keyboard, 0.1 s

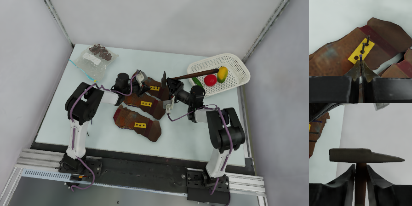R 90 791 536, -81 9 58, -7 -100 6, 20. L -17 907 570, 85 28 44, 46 -2 -89, 2. Camera 955, 2 89 46, 100 -2 0

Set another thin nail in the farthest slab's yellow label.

R> x20 L> x2
